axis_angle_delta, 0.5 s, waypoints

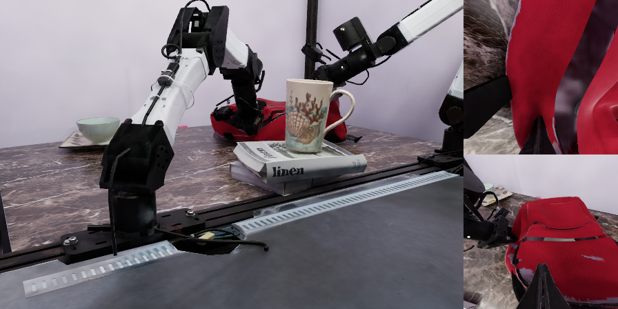R 333 -209 151, 79 33 -51, 38 -92 0, 4. L 400 -73 29, 35 -41 -84, 40 -75 53, 0. Camera -552 563 269, 83 -49 -25, -51 -86 -1

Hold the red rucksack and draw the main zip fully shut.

right position: -1.1 -0.8 -0.7; rotation: -0.07 0.18 0.98 14.3; gripper: 0.0
left position: -0.2 0.3 -1.2; rotation: 0.65 0.76 -0.07 1.6
